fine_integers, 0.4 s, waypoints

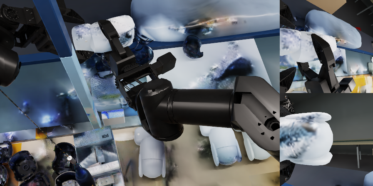R 725 40 343, 92 38 -10, -13 4 -99, 88. L 692 67 363, 29 -68 -68, -96 -18 -24, 92. Camera 195 -4 1014, 43 -6 -90, -14 -99 0
72540,3953,34348,-14066,10276,-8182,8823,69190,6707,36294,19205,-17687,10497,9153

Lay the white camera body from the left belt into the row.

72558,3986,34489,-14038,10166,-8348,4736,68704,7870,37633,19236,-17546,10623,9240
